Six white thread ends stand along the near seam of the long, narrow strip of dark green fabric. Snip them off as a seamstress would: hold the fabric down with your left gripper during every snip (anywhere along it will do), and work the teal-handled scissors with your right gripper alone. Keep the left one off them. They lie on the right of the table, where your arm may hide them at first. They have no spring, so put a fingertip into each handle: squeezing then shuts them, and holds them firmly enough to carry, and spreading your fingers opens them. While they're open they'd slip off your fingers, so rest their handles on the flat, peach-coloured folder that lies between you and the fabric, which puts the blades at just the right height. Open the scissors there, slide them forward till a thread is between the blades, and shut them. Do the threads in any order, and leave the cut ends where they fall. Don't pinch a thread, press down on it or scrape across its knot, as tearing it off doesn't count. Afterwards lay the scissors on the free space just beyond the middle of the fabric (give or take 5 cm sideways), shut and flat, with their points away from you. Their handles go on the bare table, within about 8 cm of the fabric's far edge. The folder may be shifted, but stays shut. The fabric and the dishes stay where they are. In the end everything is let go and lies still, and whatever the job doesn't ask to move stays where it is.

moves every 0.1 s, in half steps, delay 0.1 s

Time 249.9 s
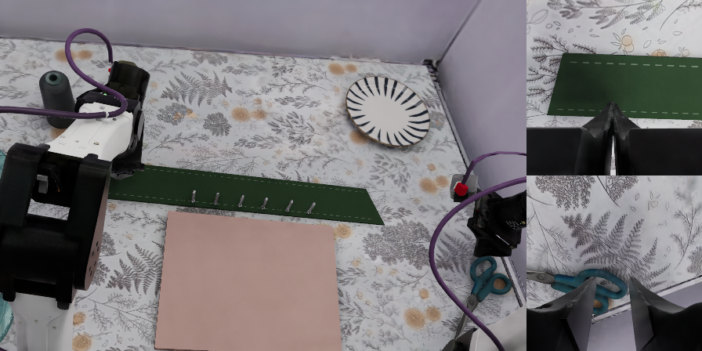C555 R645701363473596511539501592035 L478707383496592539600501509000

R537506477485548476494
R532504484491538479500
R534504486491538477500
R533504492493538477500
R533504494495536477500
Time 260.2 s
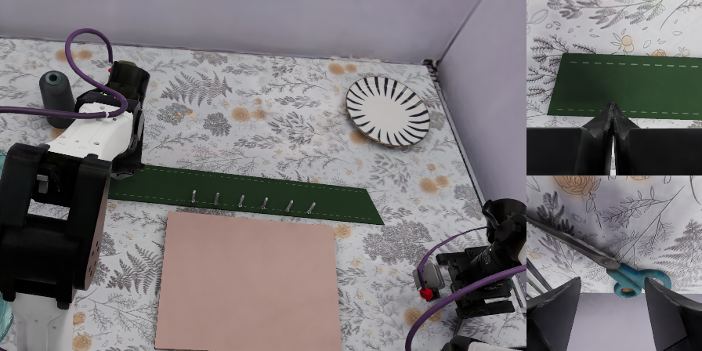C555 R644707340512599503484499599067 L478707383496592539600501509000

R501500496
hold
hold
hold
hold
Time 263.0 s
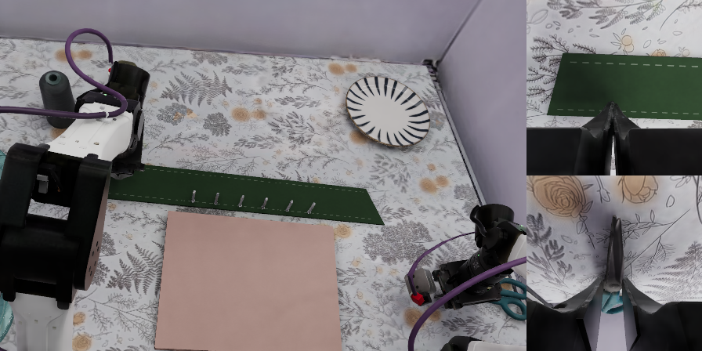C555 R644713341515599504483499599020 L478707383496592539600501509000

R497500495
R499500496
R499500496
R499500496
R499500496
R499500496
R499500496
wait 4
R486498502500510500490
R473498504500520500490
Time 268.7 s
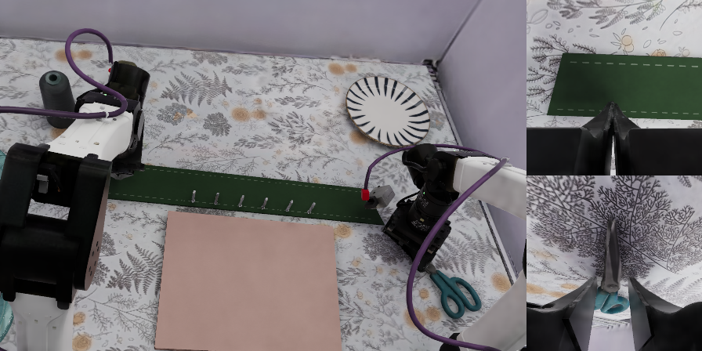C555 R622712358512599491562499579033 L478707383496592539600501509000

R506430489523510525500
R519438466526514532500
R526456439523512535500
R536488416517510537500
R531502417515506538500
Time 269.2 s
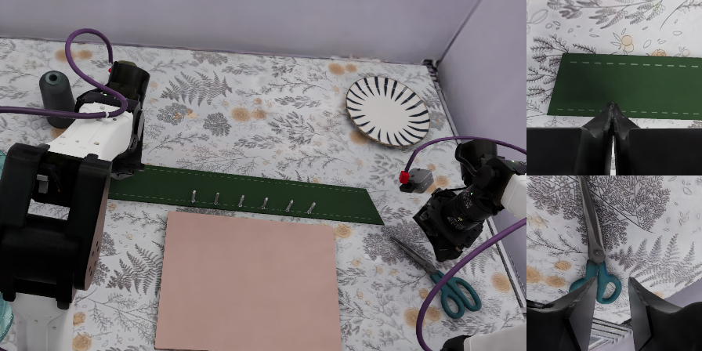C555 R629700355497599516571491570033 L478707383496592539600501509000

R512508441510500530500
R504510454512498530500
R497512459512496530500
R500512458514498532500
R494508469509496523500
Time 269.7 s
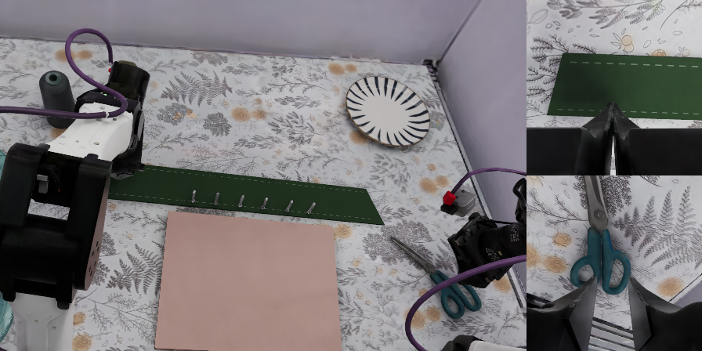C555 R636700348486595527576493564033 L478707383496592539600501509000

R483512475511494526500
R479518477508494527500
R479524473510498530500
R481520477510500528500
R476514485509496523500
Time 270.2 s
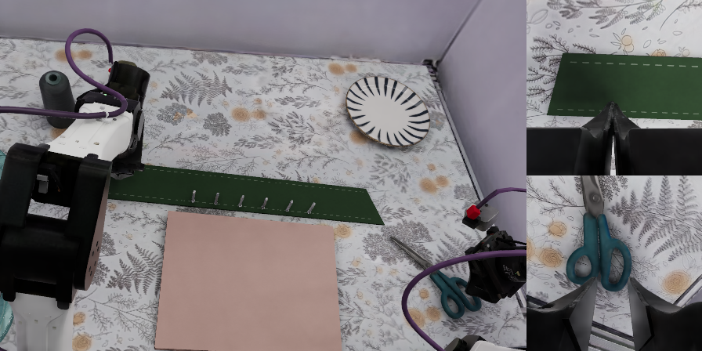C555 R639701344478591536578495562033 L478707383496592539600501509000

R477514491511498522500
R477516493513498524500
R475520493513500526500
R475516494509500521500
R472512498505496519500
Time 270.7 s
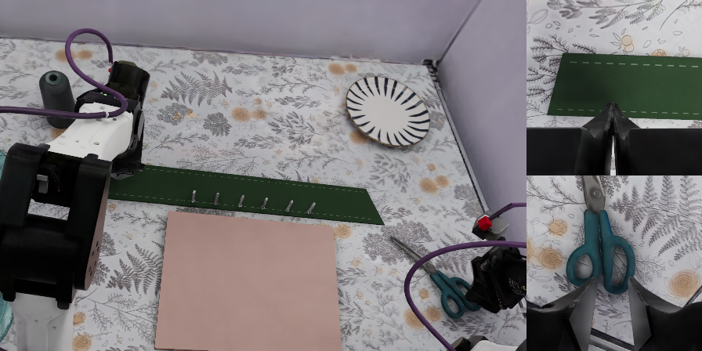C555 R639703343472586543580496560033 L478707383496592539600501509000

R472508498502496516500
R474508496500498516500
R475508493498500516500
R475508493498500516500
R477508491498500514500
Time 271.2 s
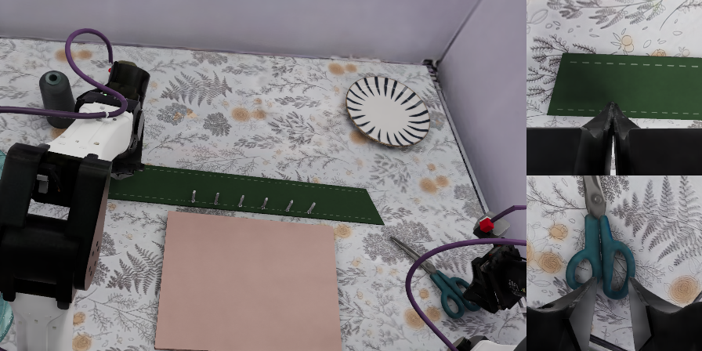C555 R639704343469584545579496561033 L478707383496592539600501509000

R481506491497500510500
R487502492497500506500
R491500495
R495500495
R496500497
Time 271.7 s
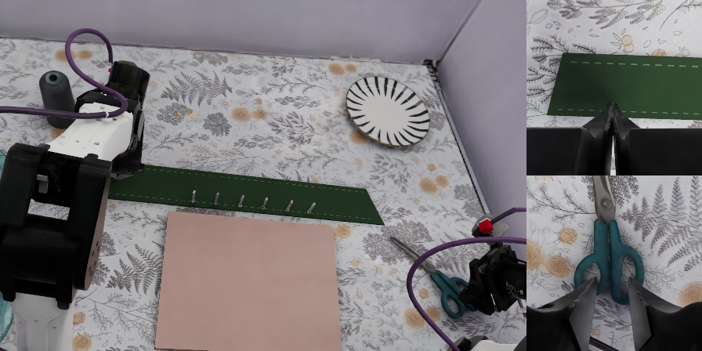C555 R636704343466583545579500561033 L478707383496592539600501509000

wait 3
R502510498 L498510500
R502518498 L500520500
R502524498 L500526500
R506522503 L500528502
R509520507 L499528506
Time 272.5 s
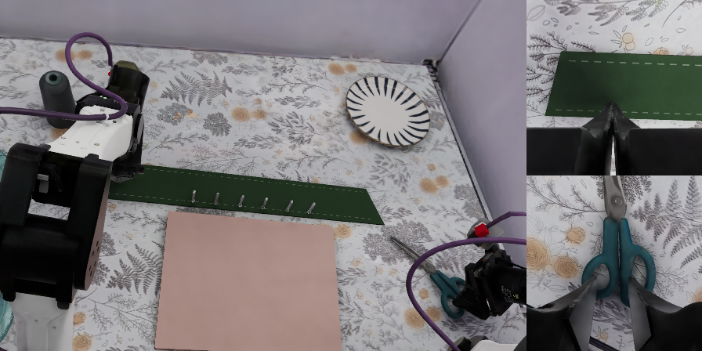C555 R635707341464583543579503561033 L478708382496592539600501509000

R511518508 L499528506
R509520505 L499524506
R508524501 L499522504
R506528497 L499520506
R505528493 L499518504
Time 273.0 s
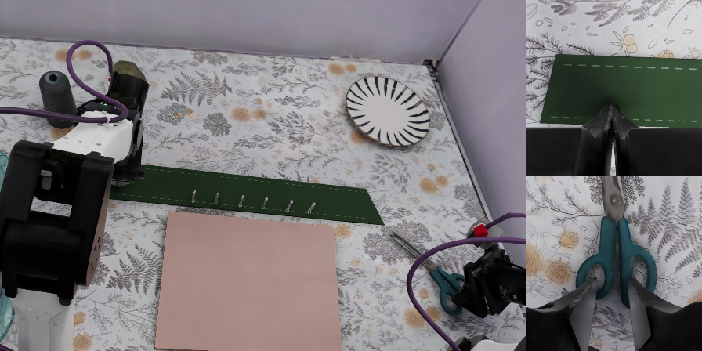C555 R635707343465581547579499561033 L478711382496592539600501509000

R504528488492500499500 L499516504
R502528484490500499500 L499516504
R502528482488500498500 L499516506
R503526480488500498500 L499516504
R503526480488500498500 L499516504
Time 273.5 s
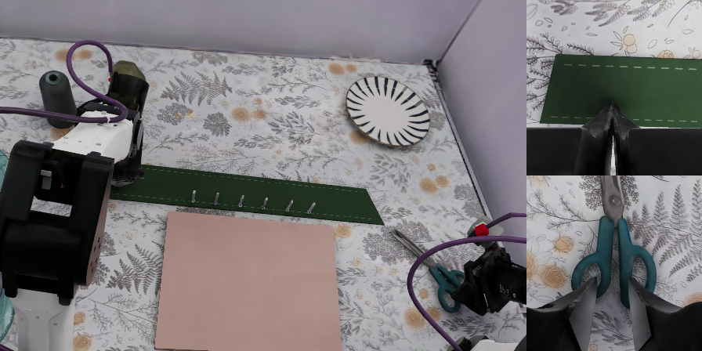C555 R636707344464580549579498561033 L478711382496592539600501509000

R503526480488500498500 L499516504
R503526480488500498500 L499518504
R503506480488500498500 L499518504
R503484480488500498500 L499516504
R503466480488500498500 L499516504
R504450482488500496500 L499516504
R513452494495500493500 L499518504
R514466498497500492500 L499518504
R512484498497500494500 L499516504
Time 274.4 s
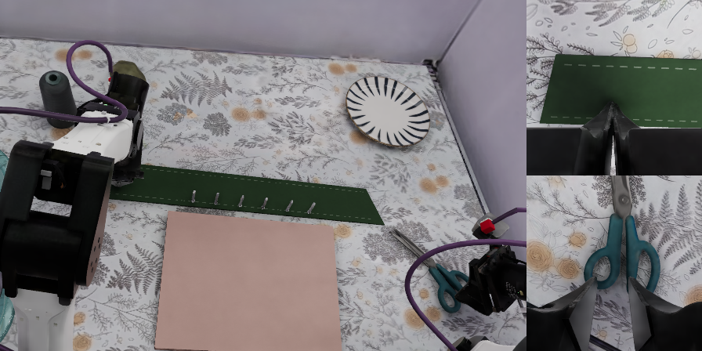C555 R634702342463581546579502561033 L478711382496592539600501509000

R512492498497500494500 L499516504
R518492502499500492500 L499516504
R518490504499500492500 L499518504
R518490504501500492500 L499516504
R515492506501500494500 L499516504
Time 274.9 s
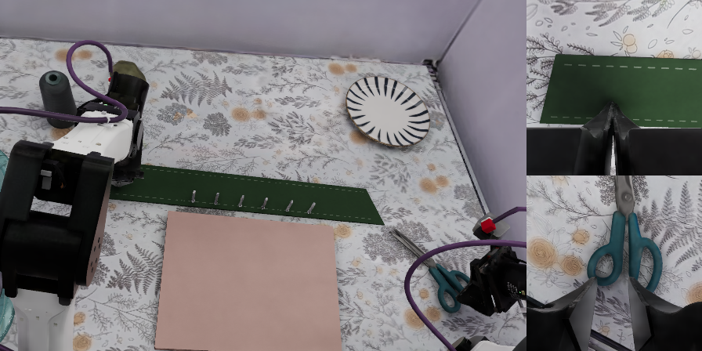C555 R635702342463582544579502561033 L478711382496592539600501509000

R508498503 L499518504
R504500501 L499516504
L499516504
L499516504
L499518504
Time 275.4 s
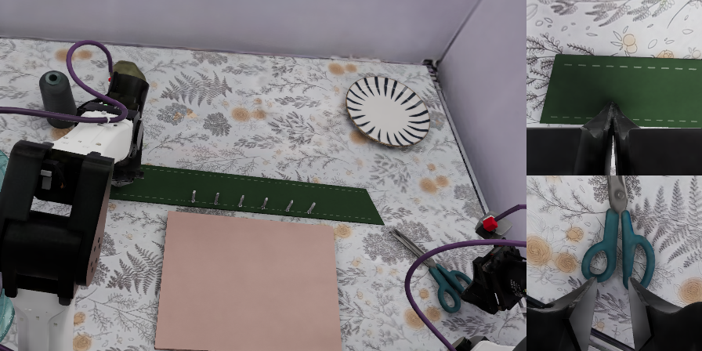C555 R636701342465583544579501561033 L478711382496592539600501509000

R501506506 L499518504
R501510510500502500500 L499516504
R500514512 L499518504
R500516514500504500500 L499516504
R498518514500508500508 L499516504
R496522514500510502508 L499516504
R495522509500510502506 L499518504
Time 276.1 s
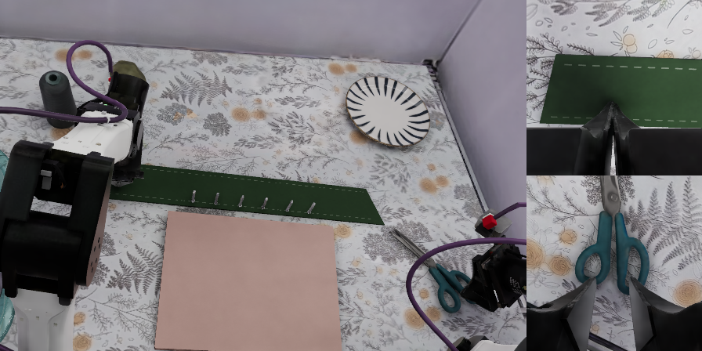C555 R637702344467583545580499560040 L478711382496592539600501509000

R492522503497508504500 L499516504
R492520499497506504500 L499518504
R490518497495504505500 L499516504
R488518496495504505500 L499518504
R489518494495504505500 L499516504
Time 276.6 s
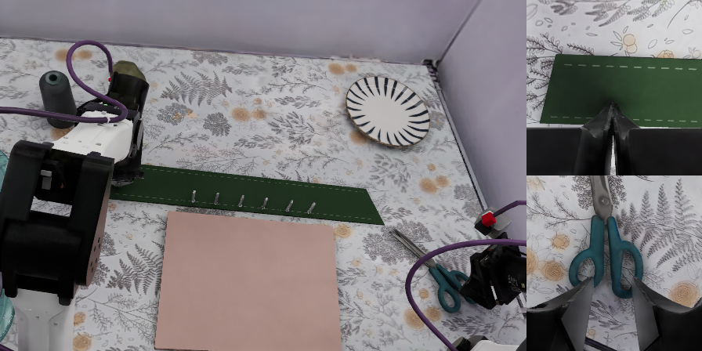C555 R637703345468583546581499559040 L478711382496592539600501509000

R491514495 L499516504
R494508497 L499516504
L499516504
L499518504
L499516504
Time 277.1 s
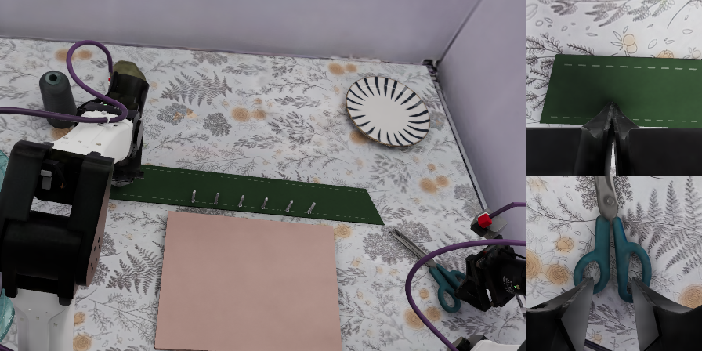C555 R636705345467583546582501557040 L478711382496592539600501509000

L499516504
L499516504
R500510500 L499516506
R500518500 L499516504
R500522502 L499516504
R501520504 L499518504
R503518506 L499516504
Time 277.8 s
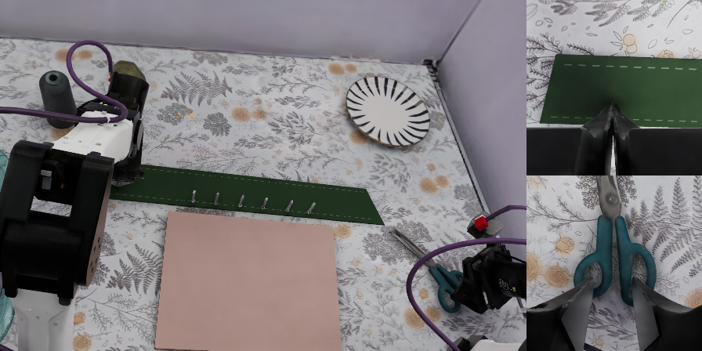C555 R636708344467583545582502557040 L478711382496592539600501509000

R503518506 L499516504
R503516505 L499516504
R505514505502498498500 L499516504
R505508505 L499518504
R503506505 L499516504
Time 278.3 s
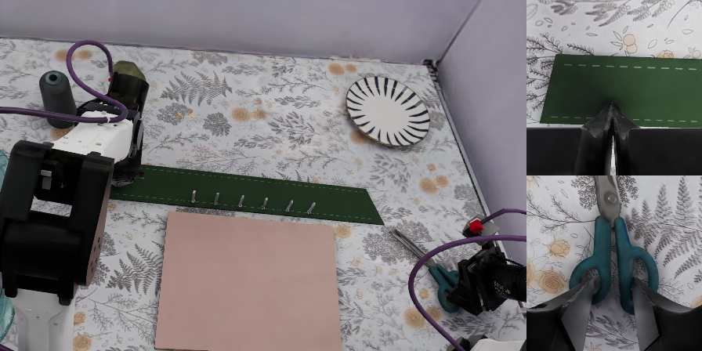C555 R635710345467583545582502557040 L478711382496592539600501509000

R503506505 L499518504
R503506505 L499516504
R504506503 L499516504
R502506500 L499516504
R502504500 L499516504
R502506500 L499516504
R502506500500498500460 L499516504
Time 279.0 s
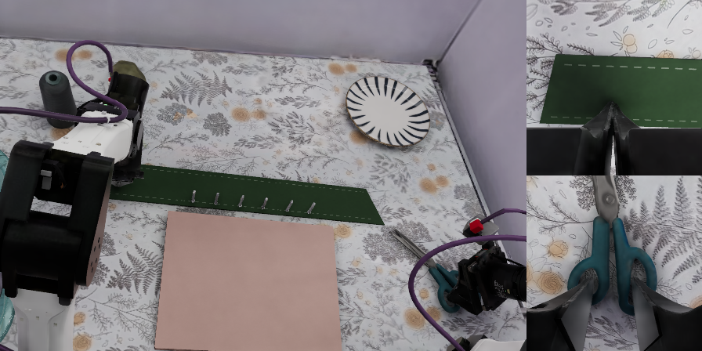C555 R636710345467583545582501558040 L478711382496592539600501509000

R502504500500498500460 L499518504
R500504498500498500472 L499518504
R500504498498498500474 L499516504
R500504498498498500474 L499516504
R500504498498498500474 L499518504
R500472498 L499516504
R498438498 L499516504
R475406493500510500490 L499516504
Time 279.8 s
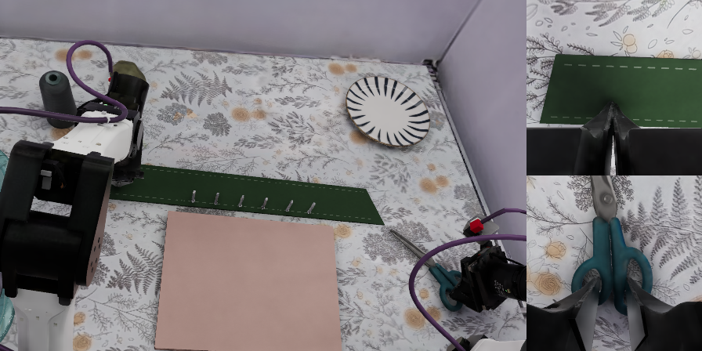C555 R636710345466583545582502557027 L478711382496592539600501509000

R454380494504524499490 L499516504
R427406488504532501490 L499516504
R410444478499536506490 L499516504
R409478473494540511490 L499516504
R410502467490544513490 L499518504
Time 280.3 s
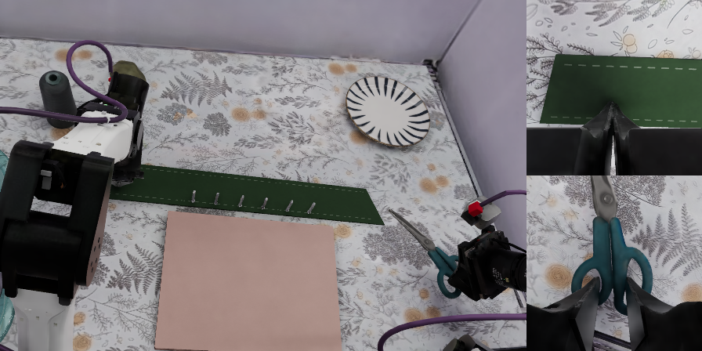C555 R622694344473581552585495552027 L478711382496592539600501509000

R417504473490548511490 L499516504
R424500482495552507490 L499516504
R431496491499556506490 L499518504
R436496499504562503490 L499516504
R436490507510566503490 L499516504
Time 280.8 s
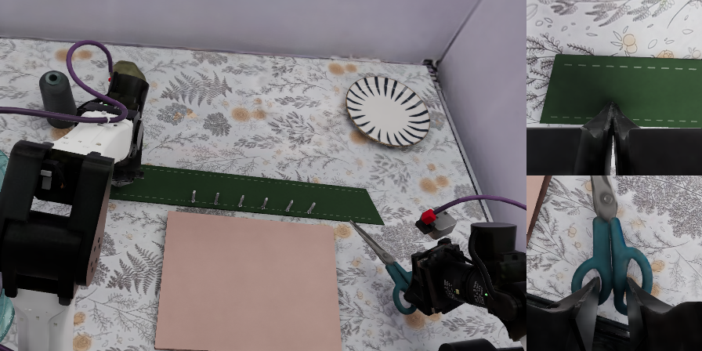C555 R602697335476585548590500544027 L478711382496592539600501509000

R435486515514568504490 L499518504
R433484521517570506490 L499516504
R424474528521568509490 L499516504
R411462532526566514490 L499516504
R398454535530562518490 L499516504
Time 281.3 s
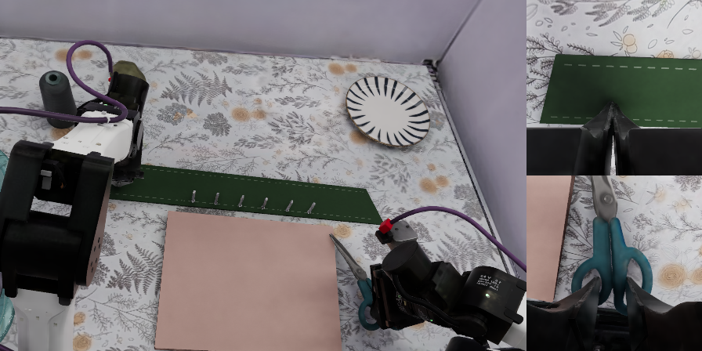C555 R591701330493588547596494526027 L478711382496592539600501509000

R395458530530558520490 L499516504
R396462524528554520490 L499518504
R398464520526550518490 L499516504
R405468515522546513490 L499516504
R435470517521536511490 L499516504
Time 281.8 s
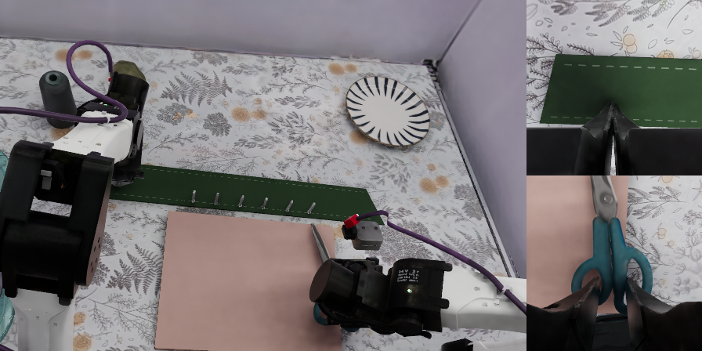C555 R572700330504585553600495501027 L478711382496592539600501509000

R449478517519534509490 L499516504
R461484517517530506490 L499516504
R460490515516528504490 L499516504
R462492515516524504490 L499516504
R468486516516520504490 L499516504
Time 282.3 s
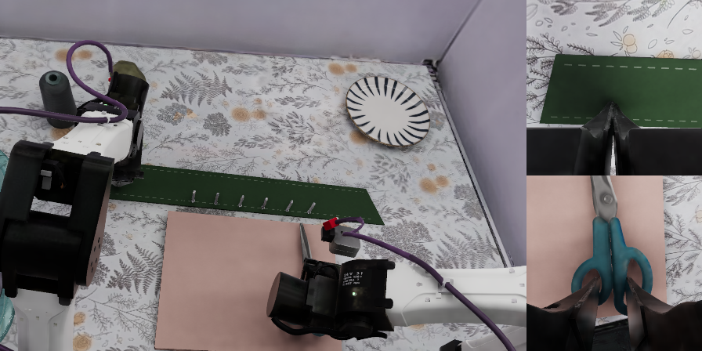C555 R560703329512584554598497483027 L478711382496592539600501509000

R477480517516514502490 L499516504
R485480518516510502490 L499518504
R491484519514506500490 L499516504
R495490520514504500490 L499516504
R493494519514502498490 L499516506
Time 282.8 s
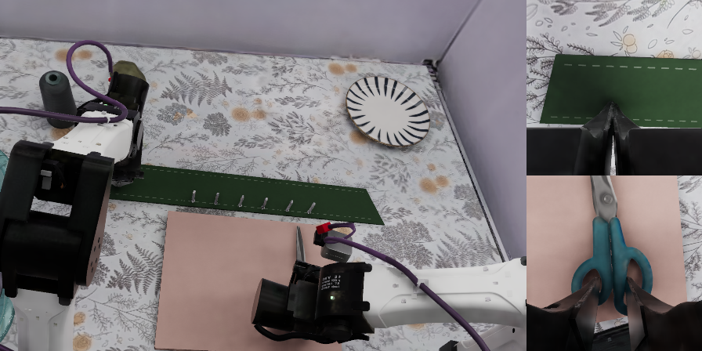C555 R558705328514583554597499477027 L478711382496592539600501509000

R491496519514502500490 L499518504
R491494519514500500490 L499516504
R493490519514500502490 L499518504
R496488518512500502490 L499516504
R498486518512500500490 L499516504
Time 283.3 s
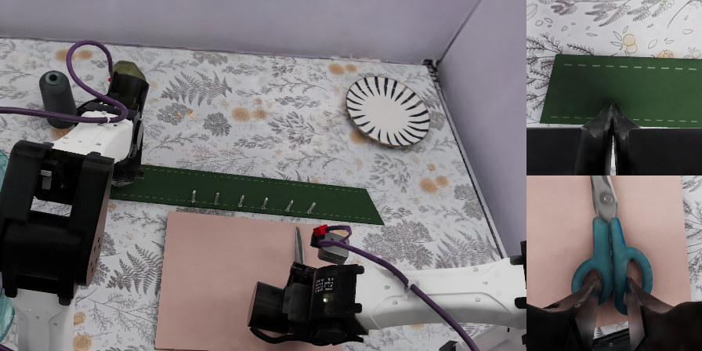C555 R557706329514583555597499476027 L478711382496592539600501509000

R502486516510500497490 L499518504
R504488517510500497490 L499516504
R502488516510500497490 L499516504
R502488512508500497490 L499516504
R501490508 L499516504
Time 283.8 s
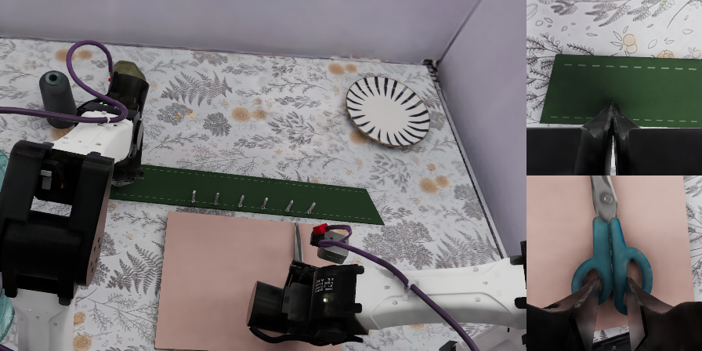C555 R557705330514581558597500477027 L478711382496592539600501509000

R501492504 L499518504
R500494502 L499516504
R496496499 L499516504
R494496499 L499518504
R496498499 L499516504
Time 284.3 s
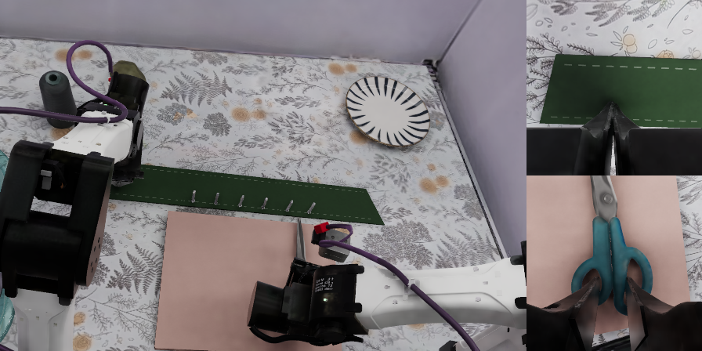C555 R557704331515579559597500477027 L478711382496592539600501509000

L499516504
L499518504
L499516504
R502508502 L499518504
R503512506 L499518504
R503516510 L499516504
R502520512 L499516504
R506522515 L499516504
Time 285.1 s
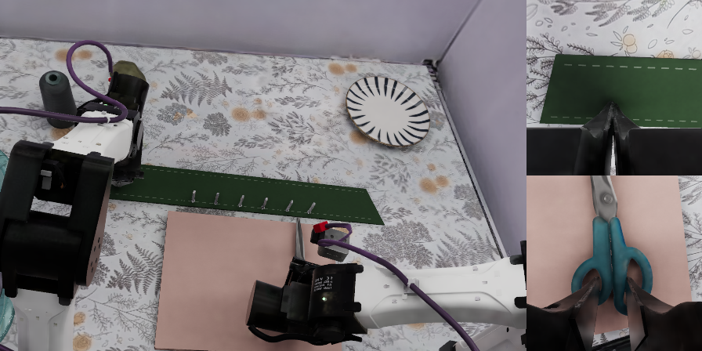C555 R557704331515579559597500476027 L478711382496592539600501509000

R508524515 L499518504
R511522510 L499518504
R509518505 L499516504
R510516503 L499516504
R510514503 L499516504
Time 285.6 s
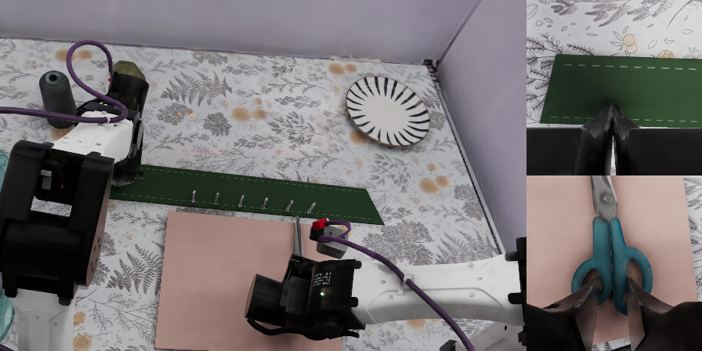C555 R556706333514580559597501475027 L478711382496592539600501509000

R510514501 L499518504
R512514502 L499518504
R510512501 L499518504
R506506501 L499516504
R504504501 L499516504
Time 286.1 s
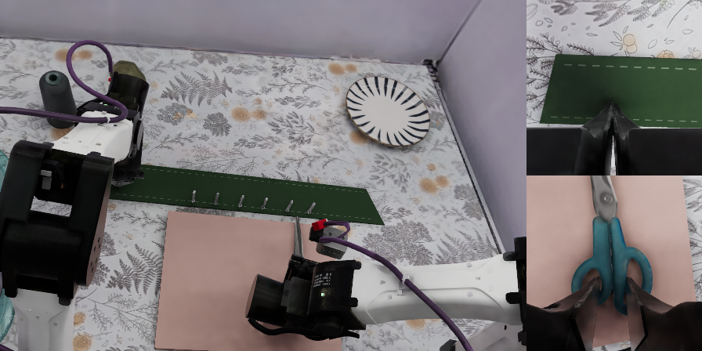C555 R557707333514580559597500477027 L478711382496592539600501509000

R504504501 L499518504
R504504499 L499518504
R504502499 L499518504
R504502499 L499518504
R504502499 L499518504
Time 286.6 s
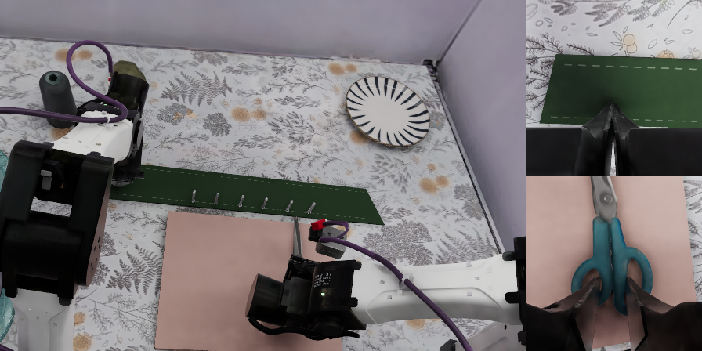C555 R557707333514580559597500477027 L478711382496592539600501509000

R504502499500502500540 L499516504
R504500499500502500540 L499518504
R502500498498502500540 L499516504
R497500495498502502516 L499516504
R495500495497502504512 L499516504
R495500495497500504507 L499518504
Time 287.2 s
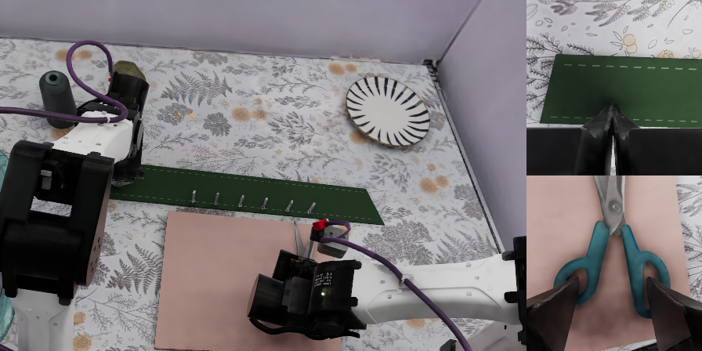C555 R558707334516579560597498477076 L478711382496592539600501509000

R493500495 L499518504
R493500495 L499516504
R493500495 L499518504
R498500516 L499518504
R501500536 L499518504
R501500536 L499516504
R506498543 L499516504
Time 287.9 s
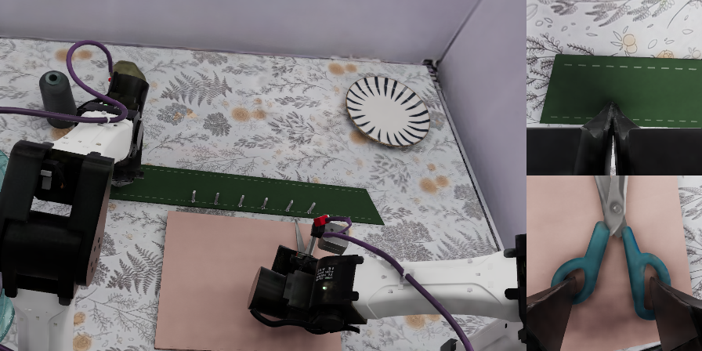C555 R558707337515580558597500474077 L478711382496592539600501509000

R507496539 L499516504
R506496543 L499518504
R506494541 L499516504
R505494535 L499518504
R505494525 L499518504
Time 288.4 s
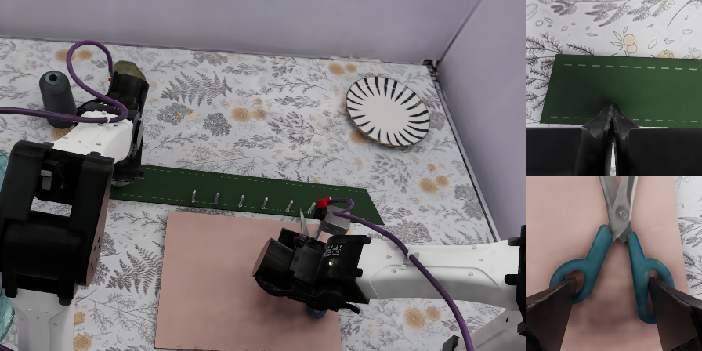C555 R559708344515581557597500475077 L478711382496592539600501509000

R503492523 L499518504
R505492523 L499516504
R505490525 L499518504
R507490525 L499516504
R505488521 L499516504
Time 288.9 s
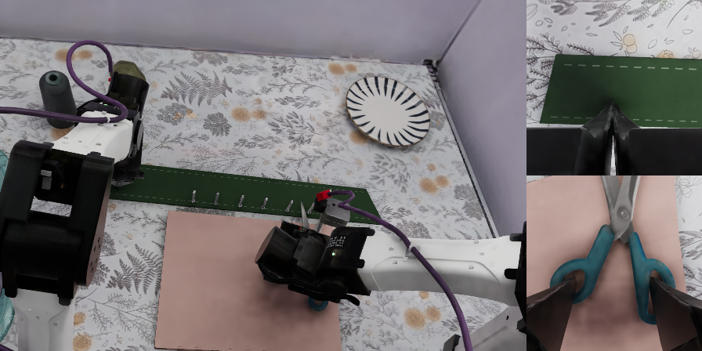C555 R560707347514581557597500476077 L478711382496592539600501509000

R504490517 L499516504
R502490512504498499460 L499518504
R502490512504498499460 L499516504
R503490510504500499460 L499516504
R503490508504500499460 L499516504
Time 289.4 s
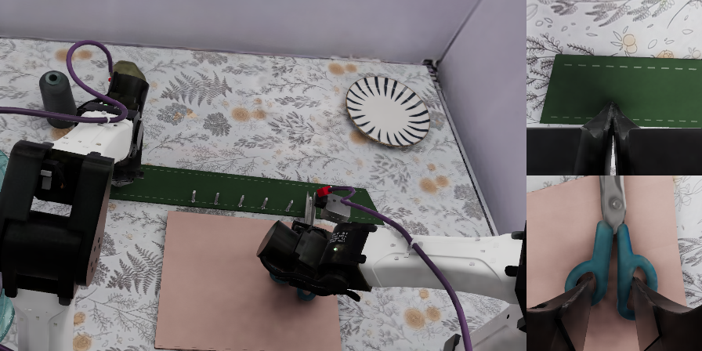C555 R560707348514581557597500476038 L478711382496592539600501509000

R501492506502500498465 L499518504
R501492506502500498472 L499518504
R501492506502500498472 L499516504
R501492506502500498472 L499516504
R501492506 L499516504
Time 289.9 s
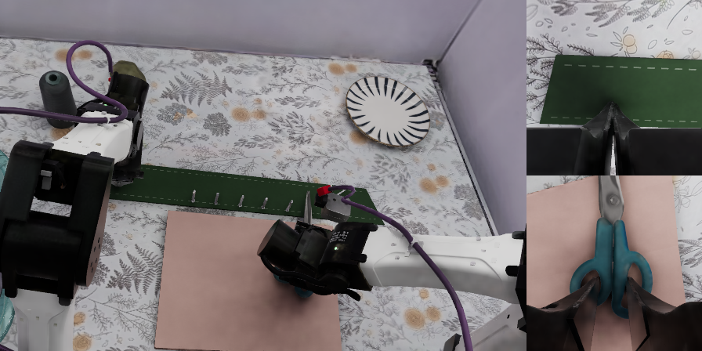C555 R560707348514581557597500476029 L478711382496592539600501509000

R499494504 L499516504
R499494504 L499516504
R500494502 L499516504
R499496504 L499516504
L499516504
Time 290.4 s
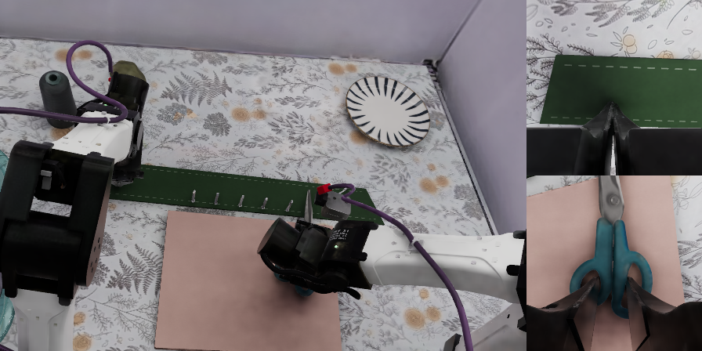C555 R560706348514581557597499476029 L478711382496592539600501509000

L499516504
L499516504
L499516504
L499516504
R498498469500496500490 L499516504
R496498439500494500490 L499516504
R498498437 L499516504
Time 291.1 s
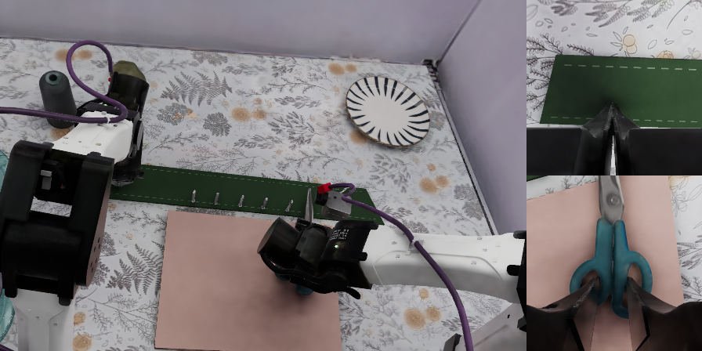C555 R560706348515580558597499477029 L478711382496592539600501509000

R484504427500494502490 L499516504
R477512430500498500490 L499516504
R478514440 L499516504
R466518453500500500490 L499516504
R461518473500500500490 L499516504
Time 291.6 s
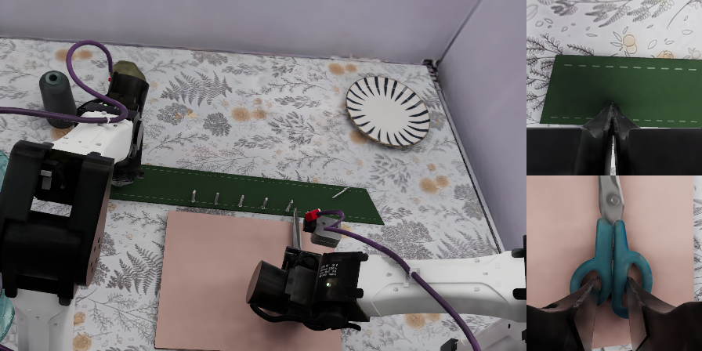C555 R554706334509580560599499486029 L478711382496592539600501509000

R472514486500502502540 L499516504
R485510492500502500540 L499516504
R495508491500502500540 L499516504
R497508494500502500514 L499516504
R497508492500502500510 L499516504
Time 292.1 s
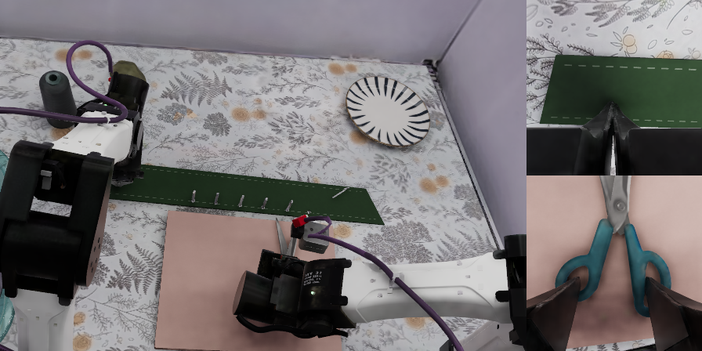C555 R551706334509579560599500486072 L478711382496592539600501509000

R497510492498502500506 L499516504
R497510492 L499516504
R499508494 L499516504
R501506496 L499516504
R502504518 L499516504
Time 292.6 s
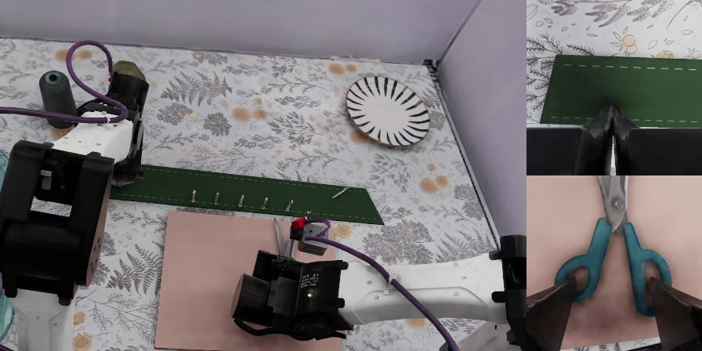C555 R550707333510579560599500484077 L478711382496592539600501509000

R505504539 L499516504
R505504537 L499516504
R506504545 L499516504
R504502541 L499516504
R504502541496494497500 L499516504
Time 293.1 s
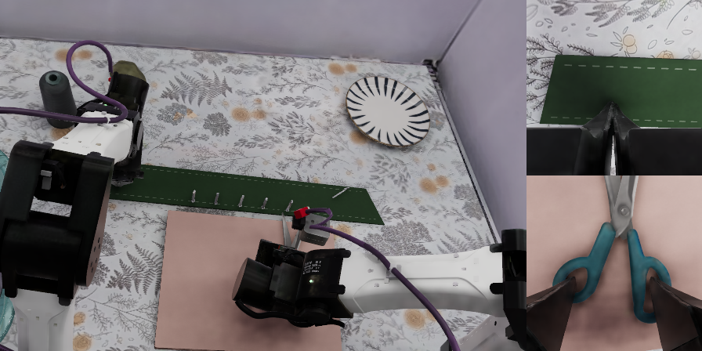C555 R551707339511579560598500483077 L478711382496592539600501509000

R503502537496494499500 L499516504
R502502531496494499500 L499516504
R499502520496494499500 L499516504
R500502518496494499500 L499516504
R498500518496494499500 L499516504
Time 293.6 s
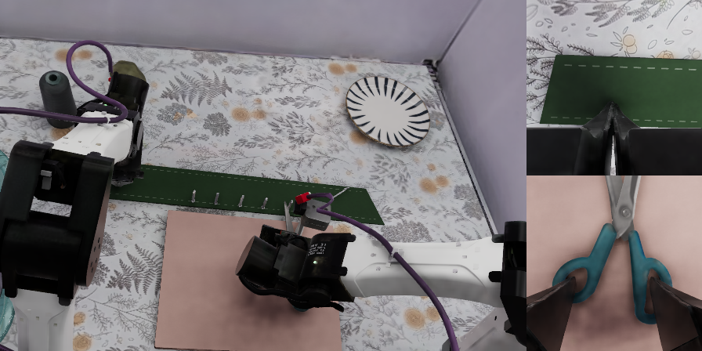C555 R552706345511579561599499483077 L478711382496592539600501509000

R499500520496496499500 L499516504
R499500522 L499516504
R498500518496496501500 L499516504
R496500514496494501500 L499516504
R495500507496494501460 L499516504
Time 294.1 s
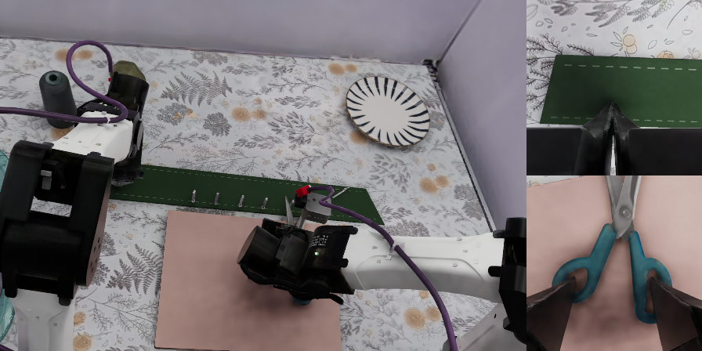C555 R552706347512579560598499483077 L478711382496592539600501509000

R495500505496494501460 L499516504
R495502505496496501460 L499516504
R495502503498496502460 L499516504
R500504502496498501465 L499516504
R500504500498498502473 L499516504
